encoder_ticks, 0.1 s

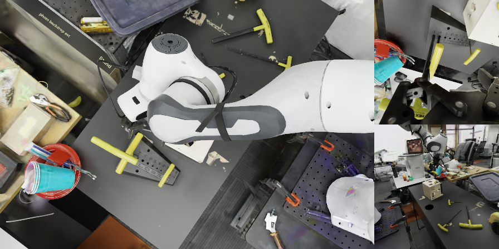R joints -22 27 35 -106 20 129 -115, 612 207 227, -7 51 -86, -94 -32 -12, 88. Camera 476 209 1111, 8 -11 -99, -83 -56 0
1797,2353,2445,837,2281,3512,740,88

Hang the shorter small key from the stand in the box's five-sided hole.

1803,2178,2466,616,2202,3628,629,88
